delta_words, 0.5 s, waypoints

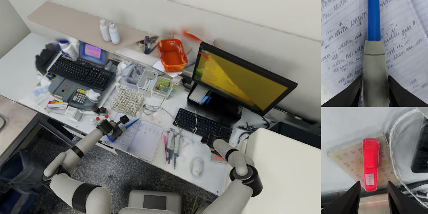R 365 1075 287, 32 94 -11, 51 -7 86, 35. L -253 1080 406, 15 98 12, 63 0 -78, 34. Camera 1128, 1 88 48, 100 -1 0

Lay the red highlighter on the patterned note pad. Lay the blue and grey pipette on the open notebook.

R right 3 up 29 near 1 tipnear 1 cw 1 tipright 1 open 1 L right 1 down 3 away 2 tipaway 0 open 19
